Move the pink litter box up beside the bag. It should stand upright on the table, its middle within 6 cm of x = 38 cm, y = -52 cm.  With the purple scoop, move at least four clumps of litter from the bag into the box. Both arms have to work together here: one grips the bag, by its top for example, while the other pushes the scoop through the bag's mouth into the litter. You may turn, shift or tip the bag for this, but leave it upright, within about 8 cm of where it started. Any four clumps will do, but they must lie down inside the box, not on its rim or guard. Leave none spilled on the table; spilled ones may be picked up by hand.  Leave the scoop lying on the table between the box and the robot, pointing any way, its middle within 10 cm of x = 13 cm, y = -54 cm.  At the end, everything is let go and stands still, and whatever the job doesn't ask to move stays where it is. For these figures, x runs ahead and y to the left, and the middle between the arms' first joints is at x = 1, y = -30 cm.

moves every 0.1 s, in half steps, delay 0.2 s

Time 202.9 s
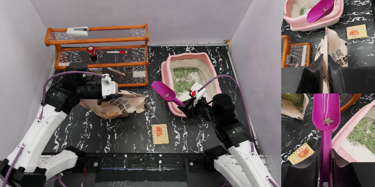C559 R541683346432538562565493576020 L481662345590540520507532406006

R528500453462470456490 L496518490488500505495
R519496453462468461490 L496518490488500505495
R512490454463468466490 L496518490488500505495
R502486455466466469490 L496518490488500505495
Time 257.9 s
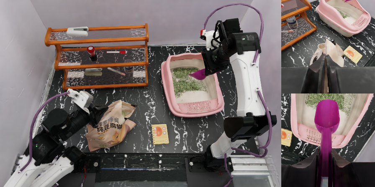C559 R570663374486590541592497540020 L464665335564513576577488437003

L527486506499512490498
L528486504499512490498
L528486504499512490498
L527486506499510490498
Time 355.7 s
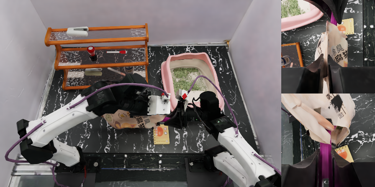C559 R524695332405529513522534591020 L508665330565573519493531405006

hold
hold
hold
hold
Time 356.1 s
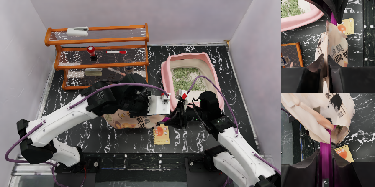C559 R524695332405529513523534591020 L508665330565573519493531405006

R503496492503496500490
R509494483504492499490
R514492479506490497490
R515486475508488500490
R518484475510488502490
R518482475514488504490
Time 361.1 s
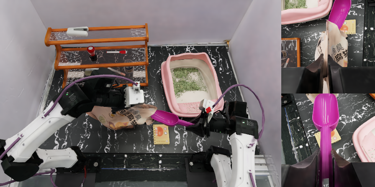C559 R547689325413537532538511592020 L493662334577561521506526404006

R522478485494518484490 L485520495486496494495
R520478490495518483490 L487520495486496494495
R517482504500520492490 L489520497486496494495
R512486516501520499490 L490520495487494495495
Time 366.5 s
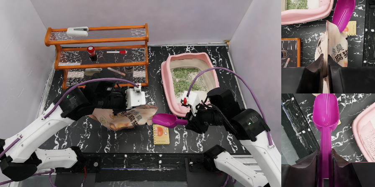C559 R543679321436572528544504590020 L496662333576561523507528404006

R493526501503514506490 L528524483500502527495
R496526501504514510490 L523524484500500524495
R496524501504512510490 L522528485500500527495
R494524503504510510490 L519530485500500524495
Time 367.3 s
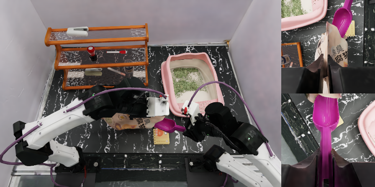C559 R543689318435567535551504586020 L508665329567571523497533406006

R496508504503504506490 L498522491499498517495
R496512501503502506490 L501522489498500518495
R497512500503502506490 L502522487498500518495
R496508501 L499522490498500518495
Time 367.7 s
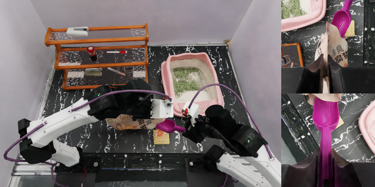C559 R542690318434566537553505585020 L510666328565573523496534406006

R497504503 L495520491498498515495
R494500503 L489518494496498514495
R494498503 L487518495498498513495
R496498504 L487518495497498511495
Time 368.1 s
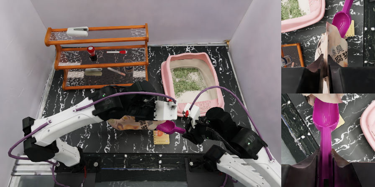C559 R543692317434565537553506585020 L512666328563574523494534406006

R496500504 L487518495497498511495
R497500506 L489518494497498511495
L489516494497498511495
L489516494497498511495
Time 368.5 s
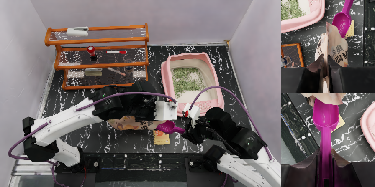C559 R542692317433564537552506585020 L512666328563574523494534406006

L487514495495498510495
L487514495495498510495
L487514495495498510495
L487514495497498508495
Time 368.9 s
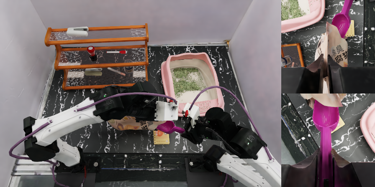C559 R542692318433564537552505585020 L513667327563574523494535406006

L487514495497498508495
L487514495497498508495
R497500506501500499490 L487514495495498510495
R490498512503498497490 L486514496495498510495
R485498516 L487514495497498508495
R481500517503496494490 L486514494497498508495
R479498519503496494490 L485514495497498508495
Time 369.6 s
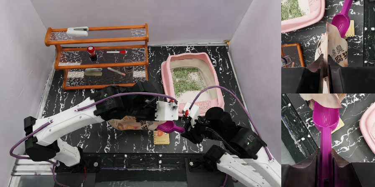C559 R541691318433564538553505585020 L513667327562575523494534406006

R479496519505494493490 L485514495497498508495
R485492513504496496490 L485514495497498508495
R485490511506496497490 L486514496497498508495
R484486509506496500490 L487512495497498508495
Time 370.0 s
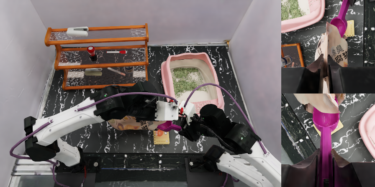C559 R539693321435566537553504585020 L513667327562575523494534406006

R481484509507496502490 L486512494497498508495
R481486512 L485514495497498508495
R480486510503496500490 L486514496497498508495
R481488509 L486514496497498508495
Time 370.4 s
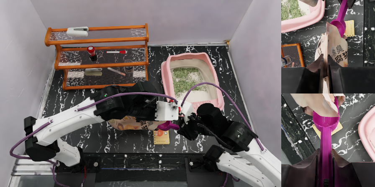C559 R538693322436567537552503585020 L513667327562575523494534406006

R484486506 L487512495497498508495
R487484504 L487512495497498508495
R493484501 L486512496497498508495
R493484501 L486512496497498508495
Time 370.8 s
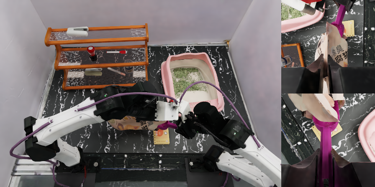C559 R536694323436568537552502586020 L513667327562575523494535406006

R493484501 L486512496497498508495
R493484501 L486512496497498508495
R493484501 L486512496497498508495
R494486500 L486512496497498508495
R497490500 L486512496497498508495
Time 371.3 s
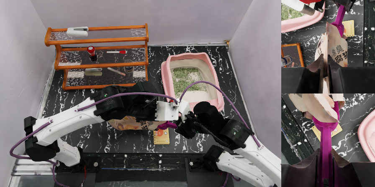C559 R536693323436567537551502586020 L513667327562575523494535406006

R499496499 L486512496497498508495
L486512496497498508495
L486512496497498508495
L486512496497498508495
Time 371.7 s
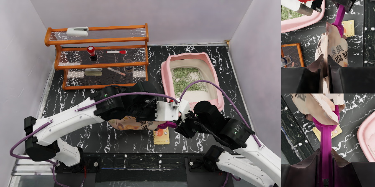C559 R535692323435567537551502586020 L513667327562575523494535406006

L486512496497498508495
L486512496497498508495
L486512496497498508495
L486512496497498508495
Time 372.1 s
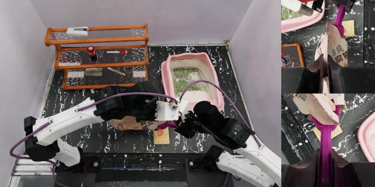C559 R535692323435567536550502586020 L513667327562575523494535406006

R497502503 L486512496497498508495
R494502503 L487512495497498508495
R491504505501502501490 L486512496497498508495
R490506507 L486512496497498508495
R493508507 L486512496497498508495
R496510504 L486512496497498508495
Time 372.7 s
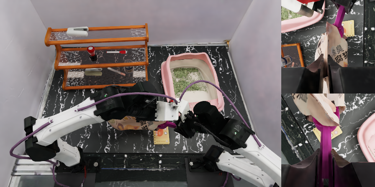C559 R534691323434566537550501587020 L513667327562575523494535406006

R498510504 L486512496497498508495
R497510503 L486512496497498508495
R498510504 L486512496497498508495
R498510504 L486512496497498508495
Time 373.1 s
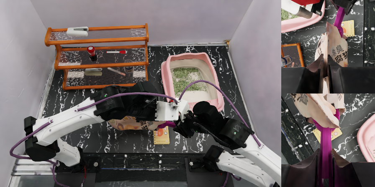C559 R534691324434565537550501586020 L513667327562575523494535406006

R500510503 L486512496497498508495
R500510503 L486512496497498508495
R500508500 L486512496497498508495
R501508499 L486512496497498508495
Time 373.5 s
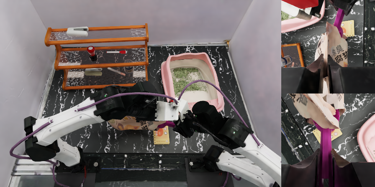C559 R533691324434565537551501586020 L513667327562575523494535406006

R503506497 L486512496497498508495
R503506497 L486512496497498508495
R503504497 L486512496497498508495
R503502497 L486512496497498508495
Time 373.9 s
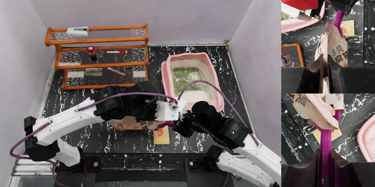C559 R533692324434565538551501586020 L513667327562575523494535406006

L486512496497498508495
L486512496497498508495
L486512496497498508495
L486514496497498508495
L486512496497498508495
L486512496497498508495
L486512496497498508495
R499502499499500501490 L486512496497498508495
R494504500 L486512496497498508495
R492506500500500503490 L486512496497498508495
R487506501 L486512496497498508495
R490506501 L486512496497498508495
R492502500 L486512496497498508495
R493502501 L486512496497498508495
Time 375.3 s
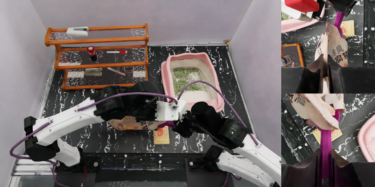C559 R533693324435565538552502586020 L513667327562575523494535406006

R493502501 L486512496497498508495
R493502501 L486512496497498508495
R493502501 L486512496497498508495
R494502500 L486512496497498508495
R494502500 L486512496497498508495
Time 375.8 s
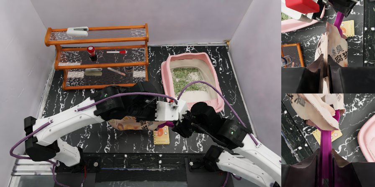C559 R533693325435565539552502585020 L513667327562575523494535406006

L486512496497498508495
L486512496497498508495
L486512496497498508495
L486512496497498508495
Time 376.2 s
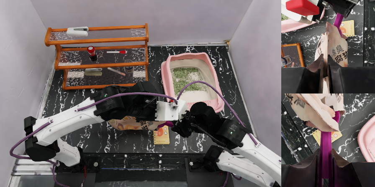C559 R532693325434565539552501585020 L513667327562575523494535406006

L486512496497498508495
R497500497500492506490 L486512496497498508495
R493498498499486511490 L486512496497498508495
R494500500499482514490 L486512496497498508495
R492498500499480517490 L486512496497498508495
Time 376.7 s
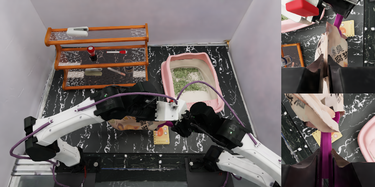C559 R532693325434564539552502585020 L513667327562575523494535406006

R492496500502480517490 L486512496497498508495
R489496499505480517490 L486512496497500508495
R487494498506482519490 L487512495497500508495
R485494498508482520490 L487512495497500508495
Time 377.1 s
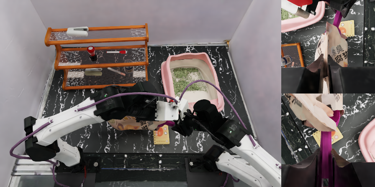C559 R533695326430562535549506587020 L513667327562575524494535406006

R483492499509482522490 L487512495497500508495
R482490501509480522490 L487512495497500508495
R483490502509482522490 L487512495497502508495
R486490502510484520490 L489512494497502508495
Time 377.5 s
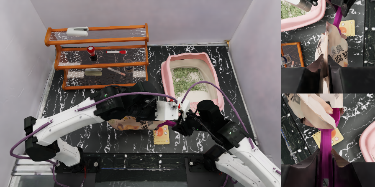C559 R533697327426558534547509588020 L512667328562575525495535406006

R486488502510486517490 L489512494497502508495
R487482501511486512490 L490512492495502507495
R487478501509488510490 L492512494497504506495
R491480502510492508490 L492512494497504506495
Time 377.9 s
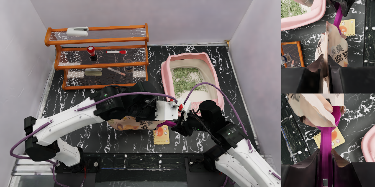C559 R533698327421553532544512589020 L512667328561575525496535406006

R497484506510496505490 L492512494497504506495
R498488507508498503490 L492512494495502507495
R500490506507498502490 L492512494495502507495
R501492504 L492512494497502506495
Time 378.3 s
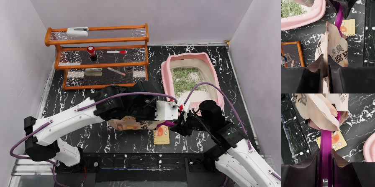C559 R531697327419550529540512591020 L512667328561575525496535406006

R500494503 L492512494497504506495
R500494500 L492512494497504506495
R500494500 L490512492495504507495
R500496500 L492512494495502507495
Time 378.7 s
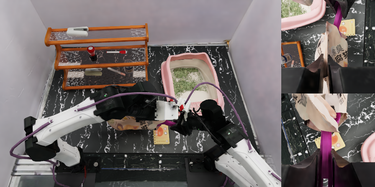C559 R531696327418549530539510591020 L512667328561575525496535406006

R500496500 L492512494495502507495
L492512494497504506495
L490512492497504506495
L492512494497504506495
L492512494497504506495
L492512494495502507495
L492512494495502507495
L490512492497504506495
L492512494497504506495
L492512494497504506495
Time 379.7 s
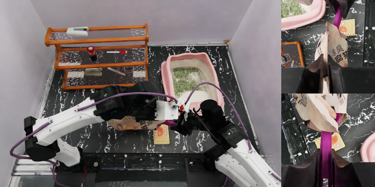C559 R531696327418549530539510591020 L512667328561575525496535406006

L492512494495502507495
L492512494495502507495
L492512494497504506495
R497502500 L492512494497504506495
R494502503500500503490 L490512492497504506495
R491504505501500504490 L490512492497502506495
R490506507503500506490 L492512494495502507495
R490510507502498509490 L492512494497504506495
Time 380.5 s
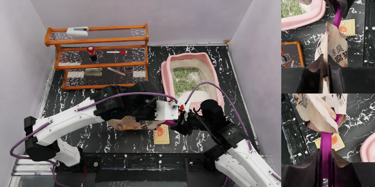C559 R531696328418548530539509592020 L512667328561575525496535406006

R490516504501496510490 L492512494497504506495
R493520504501496510490 L492512494497504506495
R496522501498498510490 L492512494495502507495
R497520500497498508490 L492512494497502506495
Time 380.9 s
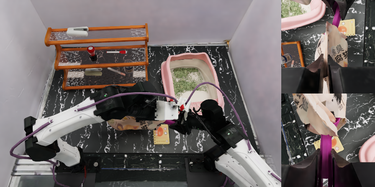C559 R530695328416545531538508592020 L512667328561575525496535406006

R496518498497498506490 L492512494497504506495
R496516498 L492512494497504506495
R497516497 L492512494497504506495
R497516497 L492512494497502506495
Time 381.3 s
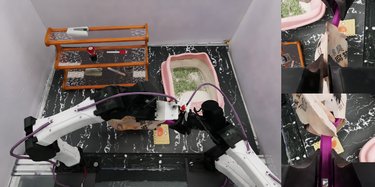C559 R530696329415543530537508592020 L512667328561575525496535406006

R497514497 L492512494497502506495
R499512499 L492512494495502507495
R500508500 L492512494497504506495
R500504500 L492512494497504506495
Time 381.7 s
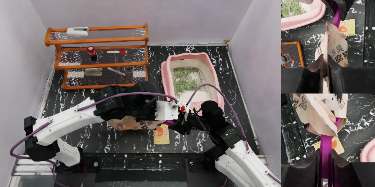C559 R529697329414542529536509593020 L512667328561575525496535406006

R501504501 L492512494497504506495
R501504501 L490512492497502506495
R503504500 L490512492495502507495
R503504500 L492512494497504506495
